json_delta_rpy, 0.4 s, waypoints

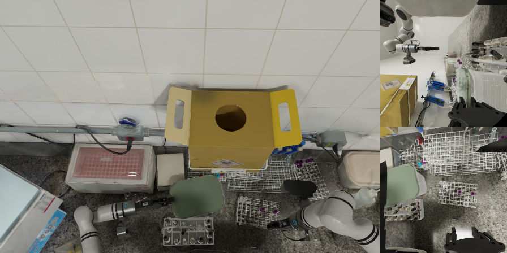R 214 -238 236, 0 17 -99, 0 -99 -17, 40. L 315 136 147, 23 -97 -5, -2 5 -100, 18. Camera 71 39 1200, 48 3 -88, 4 -100 -1

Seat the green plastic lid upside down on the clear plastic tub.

{"right": {"position": {"x": 0.0, "y": 0.0, "z": -0.1}, "grip": 0.67}, "left": {"position": {"x": -4.4, "y": 17.6, "z": -1.3}, "rotation": {"roll": 0.3, "pitch": -0.1, "yaw": 0.1}, "grip": 0.30}}
